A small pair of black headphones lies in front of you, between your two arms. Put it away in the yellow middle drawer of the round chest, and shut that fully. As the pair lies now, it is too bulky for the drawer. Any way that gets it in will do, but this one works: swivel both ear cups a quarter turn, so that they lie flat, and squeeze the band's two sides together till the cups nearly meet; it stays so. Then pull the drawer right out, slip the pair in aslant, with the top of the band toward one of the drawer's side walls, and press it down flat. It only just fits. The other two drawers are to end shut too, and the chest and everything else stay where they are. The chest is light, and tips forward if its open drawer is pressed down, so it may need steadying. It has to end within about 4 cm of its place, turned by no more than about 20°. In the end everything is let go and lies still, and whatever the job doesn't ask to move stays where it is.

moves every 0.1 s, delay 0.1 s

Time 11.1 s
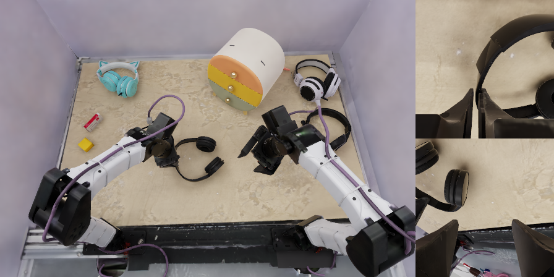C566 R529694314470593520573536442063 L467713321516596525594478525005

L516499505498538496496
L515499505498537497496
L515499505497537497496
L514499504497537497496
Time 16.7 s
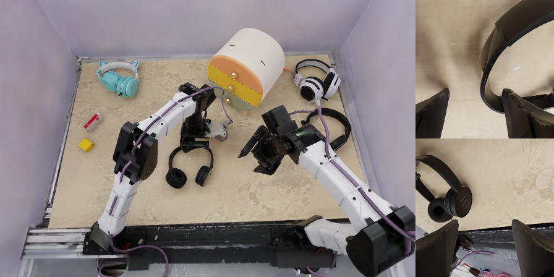C566 R529694314470593520573536442063 L476720342505597476495476403062

L503458493496485494500
L501456485494477494500
L498456480493470493500
L498453477493465492500
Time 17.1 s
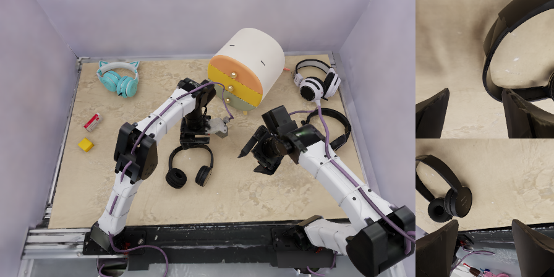C566 R529694314470593520573536442063 L475715342505597476503476403062

L500448475494462490500
R498500500 L503448473494462489500
R496500500 L505454471494461489500
R492501499500499500500 L506463471493461489500
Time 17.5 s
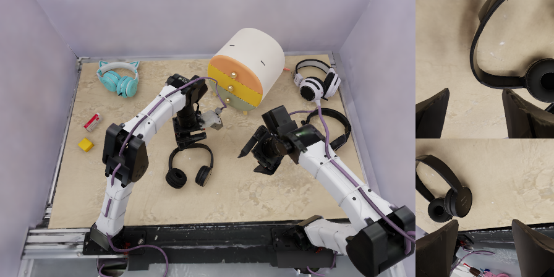C566 R529694314470593520573536441063 L471707338510597478525476406062

R488500499500498500500 L506470472494461488500
R484500499501497500500 L508473475495461487500
R482499500502497500500 L509474476497461487500
R481497502503497501500 L511474479498461487500
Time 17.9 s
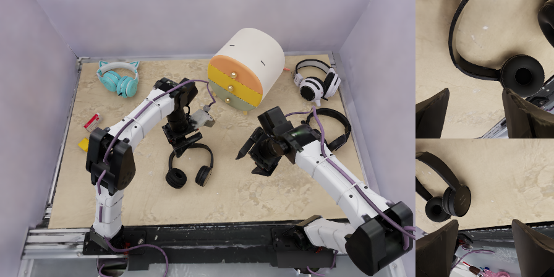C566 R526696312471594517574534442063 L467704329516596478553473419062

R481495503503497501500 L511474479498461486500
R481495504503498501500 L511475480498461486500
R480493504503498501500 L511476481497461486500
R479491506504498501500 L511476482497461486500
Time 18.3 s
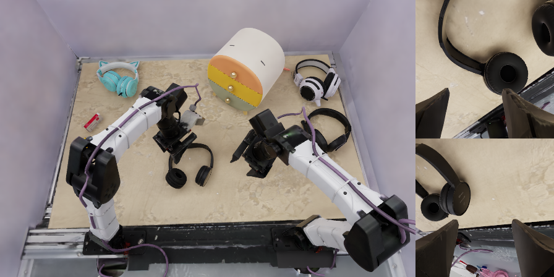C566 R523698311471594515576532443063 L464702323521596483571473435062

R478490507505497502500 L512477482497461486500
R477491507505497502500 L512479483497462486500
R476493506505498502500 L512480484498462486500
R473494506505498502500 L513482486498462486500
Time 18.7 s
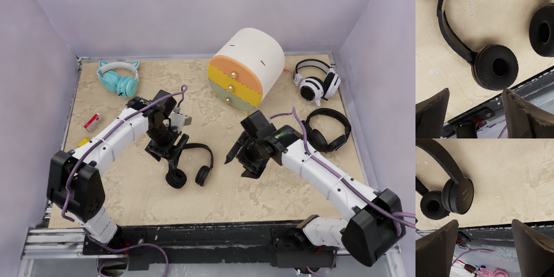C566 R518698310471595514577532445063 L462701317525596490587473458062

R471495506505498502500 L513484488498462486500
R470496506505498502500 L514485490497463486500
R469496507505498502500 L513487492498463486500
R469496507505498503500 L512488492498463487500
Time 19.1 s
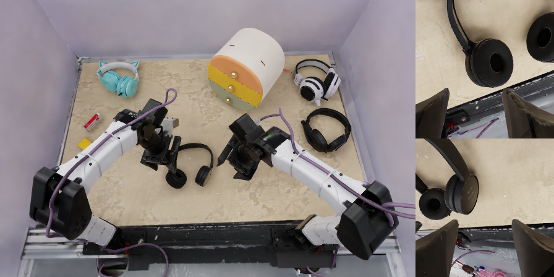C566 R512700309471595513579532448063 L461702312528596497595472484062

R468495507505498503500 L511488492498463487500
R470495506505498503500 L511487495499464488500
R472494506505498503500 L511487497499467488500
R475493506505499503500 L511487499499471488500
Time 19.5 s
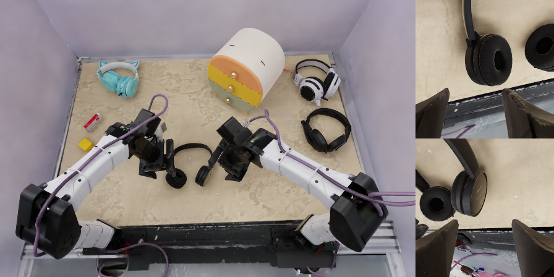C566 R505703309471595513581532450063 L460703308529596504595471510062

R481492507504499503500 L511487501499478489500
R483491507504499503500 L511487501500480489500
R483491507504499502500 L511487501500482489500
R482491505504499502500 L510488498500482489500
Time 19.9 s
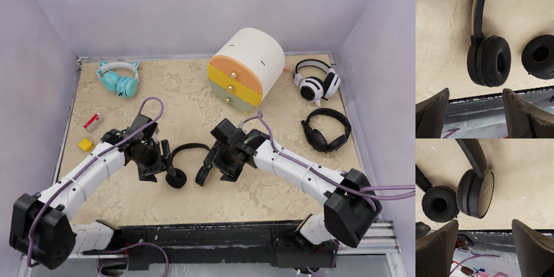C566 R501704309470595513581532451063 L460703307528595509592470526062

R481492505504499502500 L510487498500482489500
R482493504504499503500 L510488499500482489500
R485492505504499503500 L510488500500484489500
R487491506504499503500 L511487501500487489500
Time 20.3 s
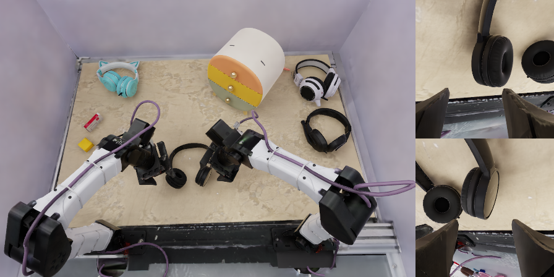C566 R498705309470595513581532451063 L459704305528595512588470536062

R489490506504499502500 L512487502500490490500
R490490505504499502500 L512487502501492490500
R490490505504499502500 L512487502501493490500
R490490504504499502500 L512487502501493489500
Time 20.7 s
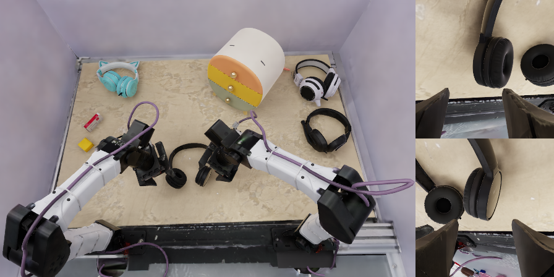C566 R498705309470595513581532452063 L459703305527595513587470539062

R492491504503499502500 L511488501500495490500
R495494503 L510491499499497491500
R499498502 L508495498498498494500
L505498498498499496500
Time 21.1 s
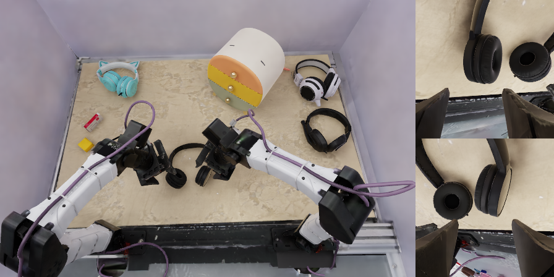C566 R496702310468594515581535453063 L461701306533593517583463542062

L503499498
hold
hold
hold
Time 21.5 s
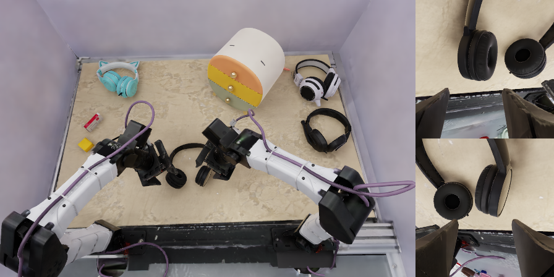C566 R496702310468594515581535453063 L462700306536592515581461544062

hold
R496514502 L500512503501501503500
R491528503 L502524507502502505500
R491529503 L502524507502502505500
R495535499 L504531509502501505500
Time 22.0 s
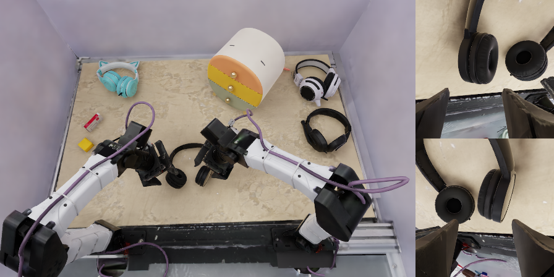C566 R494705312468593516581536454063 L462703306535592516581462544062

R500537496 L508533510502501504500
R503536495 L509534509502501504500
R505534494 L508532509502500503500
R507522493 L503520508503500503500
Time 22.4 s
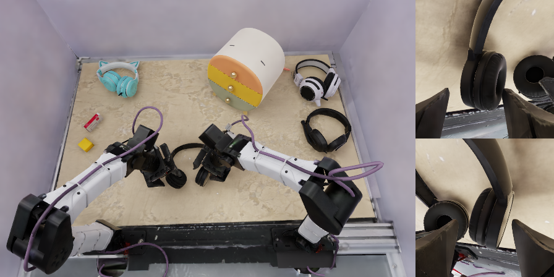C566 R493716312468594515581535454063 L464713307533593514583464543062

R509511493 L499511506503500502500
R513502491500498500500 L493503503502502502500
R517495489500495500500 L489500499501503503500
R521490488500489500500 L484497496501507503500
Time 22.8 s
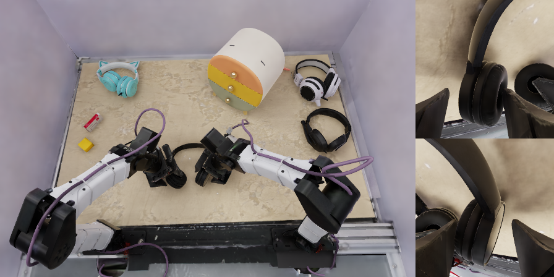C566 R494718310468594515582535454063 L464714308533593516583463542062

R524487486500483500500 L481494492500511503500
R523493487499485499500 L484495490499511503500
R523498483497483498500 L484496487498513503500
R523501480497483498500 L486497487498513503500
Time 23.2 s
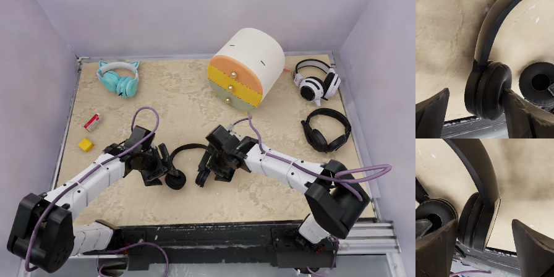C566 R497714311465592515585538464063 L461713308534593516585462537062

R524501479496483497500 L485496488499513503500
R524500480497484497500 L487496489499512503500
R525498480497482497500 L486493489499514503500
R525496480497478497500 L486491489499516502500
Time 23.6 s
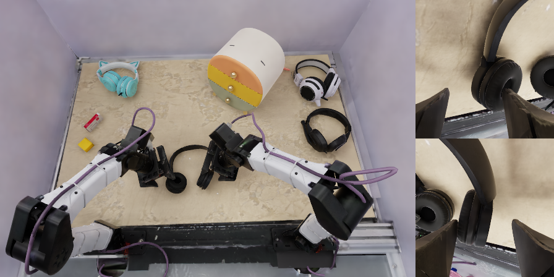C566 R500713310463592511589538474063 L458713306535593513588463530062

R522497482496482498500 L489491492499513502500
R517498485496487498500 L493491495500510501500
R511497487497492499500 L498491498500507501500
R508496489498494500500 L499492500501505500500
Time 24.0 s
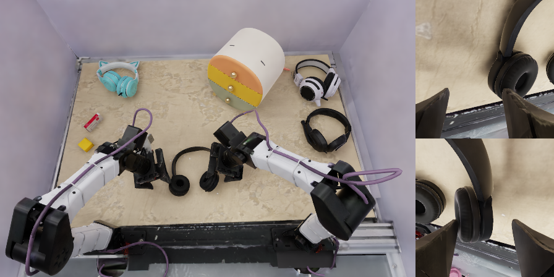C566 R504713308465593504592535486063 L455712303534594508591465522062

R506495491498496501500 L500492501501504500500
R505495492498496501500 L500492502501503500500
R504495493498497501500 L500493502
R503497495 L500495501
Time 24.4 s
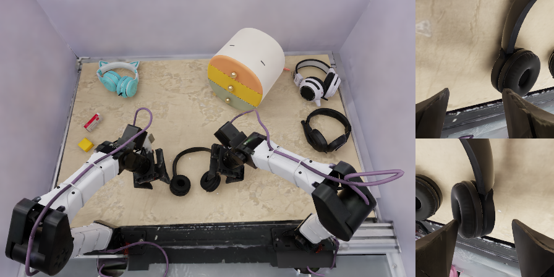C566 R505713306464593502593536489063 L455711303534594508591465520062

R502499497 L500499499
hold
hold
R501502500
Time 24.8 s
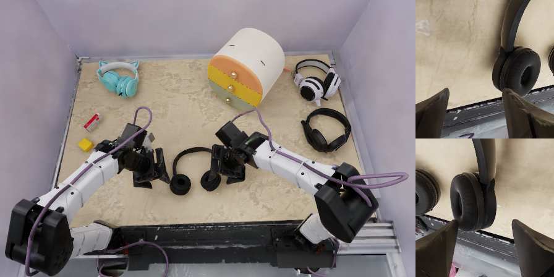C566 R505712305464593501593536490063 L455710303534594507592465519062

R501502500
hold
hold
hold
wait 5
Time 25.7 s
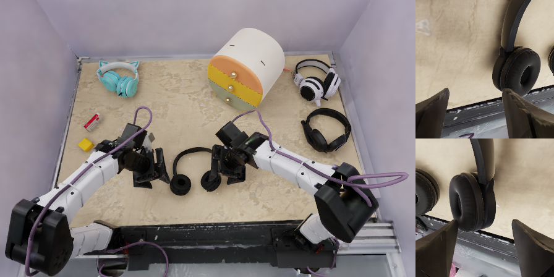C566 R506712305464593501593536489063 L455710303534594507592465519062

hold
R500497506500494501489 L507498501500502498490
R500495510500487502489 L515497501500505497490
R501495512500482503492 L518498501500506496492
R500497512500480503500 L520499501500507496500
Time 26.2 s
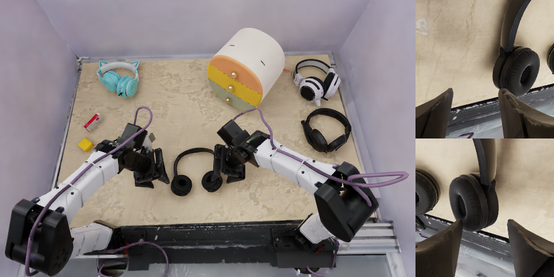C566 R507712308463593499593537495052 L456709303536593507591463517053

R504505503500483503500 L512507499500505497500
R508512496499488502500 L505512497500503498500
R509517492499492501500 L501517496
R510522489499495500500 L498522492
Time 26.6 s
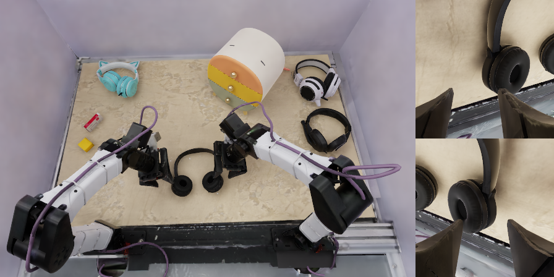C566 R509713309462592495592539505052 L459710303539592506591461514053

R507519492500496501500 L497522491
R503515496501497502500 L498520493
R498503502502498504500 L501509497500502499500
R495493506502499504500 L503501499500502498500
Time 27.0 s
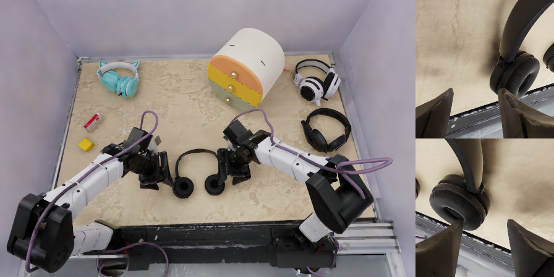C566 R512719305462592491592538506052 L458714302539592506591461514053

R486491509502500509500 L511498504500503493500
R478490512502501513500 L519496508500504488500
R471491511502501515500 L526498510501504487500
R469494508501501513500 L528499510501503488500
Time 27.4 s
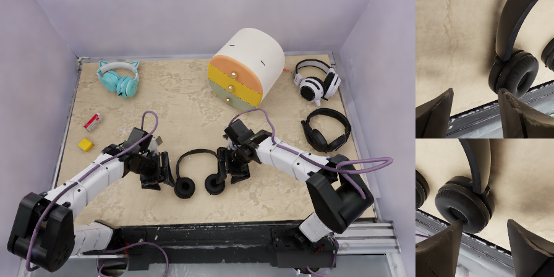C566 R510718307457590492590543506052 L460714302543590505589457513053

R471497504500501511500 L527499509502503490500
R477499501498501508500 L522499508502502492500
R476500498498500506500 L521499507502501494500
R477501497498499505500 L520499508502500495500
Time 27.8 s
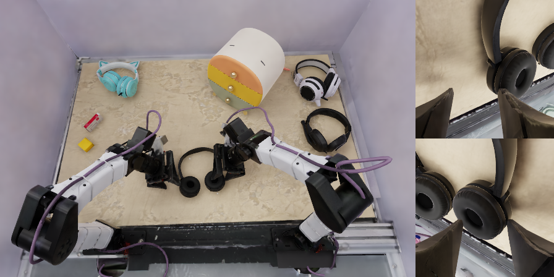C566 R505717309451587495587550505052 L465714303549587504586451511052

R476501496498499504500 L520499508502500496500
R476500498498499504500 L520499508502499496500
R475498500499499505500 L520499509502499497500
R474497502500499505500 L520498510502499497500
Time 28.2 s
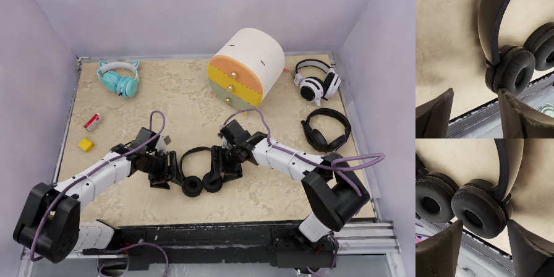C566 R504719307451587493587549504052 L468715302550587503586450511052

R474494503501499505500 L518498511503499497500
R475493504501499506500 L516498512504499497500
R475492504501499507500 L514498512504499497500
R475491504501499507500 L514498512504499496500
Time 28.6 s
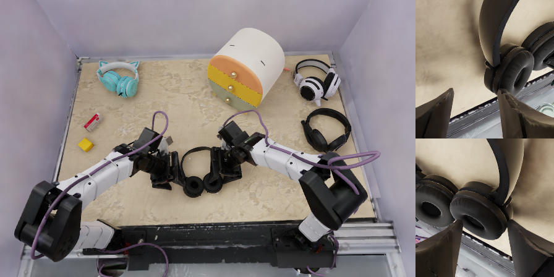C566 R503719307453588493588548504052 L469715302550587502586450512052

R475491504501499507500 L513498513504499496500
R475491504501499507500 L513498513504499496500
R476491504501499507500 L514498513504499496500
R477491505501499508500 L513498512504499496500
